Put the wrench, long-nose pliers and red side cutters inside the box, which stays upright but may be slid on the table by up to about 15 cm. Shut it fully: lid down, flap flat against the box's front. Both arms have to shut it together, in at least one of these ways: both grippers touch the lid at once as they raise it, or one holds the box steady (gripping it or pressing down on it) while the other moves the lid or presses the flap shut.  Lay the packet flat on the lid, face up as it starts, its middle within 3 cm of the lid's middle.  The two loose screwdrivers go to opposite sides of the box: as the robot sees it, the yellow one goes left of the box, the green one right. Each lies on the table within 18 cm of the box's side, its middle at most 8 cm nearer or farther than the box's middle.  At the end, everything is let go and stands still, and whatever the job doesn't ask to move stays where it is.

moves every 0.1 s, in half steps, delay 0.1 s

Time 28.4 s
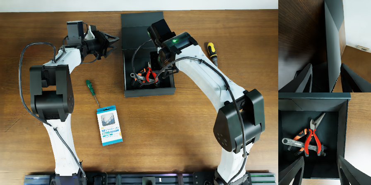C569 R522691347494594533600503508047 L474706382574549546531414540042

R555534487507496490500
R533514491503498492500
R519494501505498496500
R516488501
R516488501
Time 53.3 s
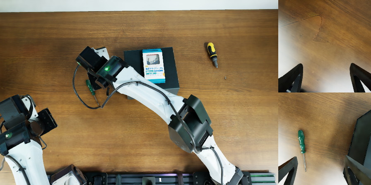C569 R459699336478589541592505538064 L414690292478592534584500554069

R427568504522486496492
R453552509518492495500
R480516523515498496500
R493486532516502498500
R496466534516502501500
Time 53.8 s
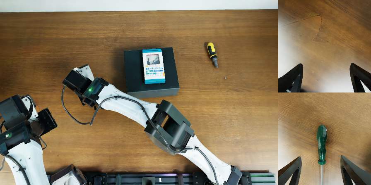C569 R449714332477588542589501546057 L414690292478592534584500554069

R496462534515502503500
R496464531513502502500
R497464529512504503500
R499472526511504502500
R505486518506502499500
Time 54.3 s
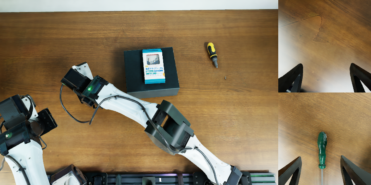C569 R447711334476585547589499546057 L414690292478592534584500554069

R504490512
R503494507
R503502502
R503502502
R503502502
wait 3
R495526514
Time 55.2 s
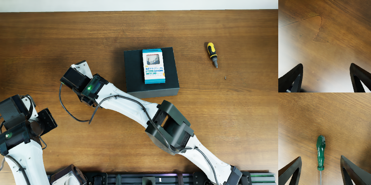C569 R447709335477584548589498546057 L414690292478592534584500554069

R488550525497498501500
R488566528
R492572523
R489556512496498502500
R484538506
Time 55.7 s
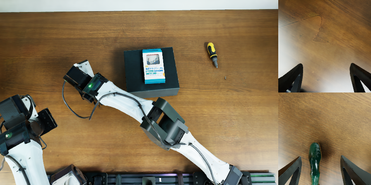C569 R447721341479585548589497545057 L414690292478592534584500554069

R484520499498498506500
R489518495
R493516493
R494516491
R494516491494498501492
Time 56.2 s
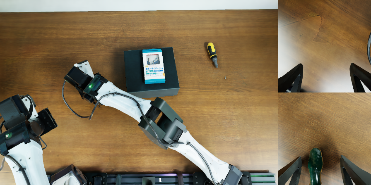C569 R446721342477584549589498545057 L414690292478592534584500554069

R494516491494498501492
R496516492
R499514494
R500514493
R500514493
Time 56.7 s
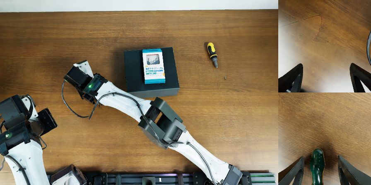C569 R445721342476584548589499546049 L414690292478592534584500554069

R502514494497500498460
R502514494498498499460
R507512497501500496473
R509514497499500494481
R509514497499500494481
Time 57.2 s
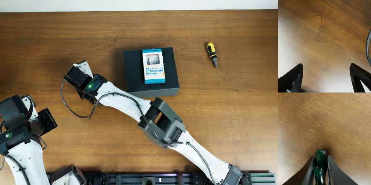C569 R444721341474584547589501546020 L414690292478592534584500554069

R508512498501500496481
R508512498
R509512497
R509512497
R509512497
R509512497
R509512497
R509512497
R509512497
R508454503502500501490
R507396507504500505490
R543372526504504505490
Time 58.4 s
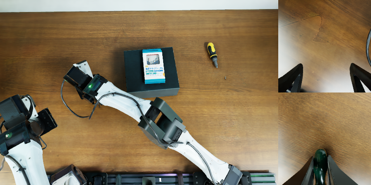C569 R445721341476585546589500546020 L414690292478592534584500554069

R571348548504508508490
R593322577508512513490
R600298592512514518490
R604296589515512520490
R607308577517510518490
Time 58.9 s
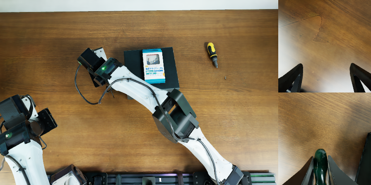C569 R466706352484588545593498537020 L414690292478592534584500554069

R617332562513508516490
R626346556514508515490
R635360550514508515490
R639366548519508515490
R641382538519508515490
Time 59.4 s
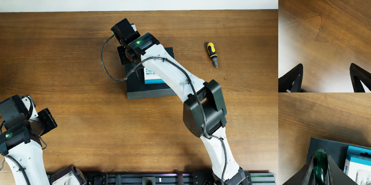C569 R495693364487588546597500526020 L414690292478592534584500554069

R646398527520508513490
R646424512519506511490
R648444503518506510490
R642466490516504508490
R634482484517504507490
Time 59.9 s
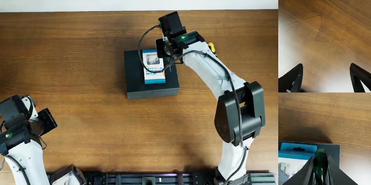C569 R529694367491586550599502515020 L414690292478592534584500554069

R620500480518502505490
R608510479518502505490
R578546481511500502490
R552576487506498502490
R518562498506496502490
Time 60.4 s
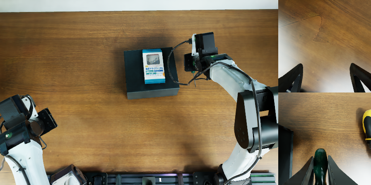C569 R551711361494585553600502508020 L414690292478592534584500554069

R506556499503494502490
R498524506506496502490
R498498518511496502490
R500500500500500500490
R500500500500500500490
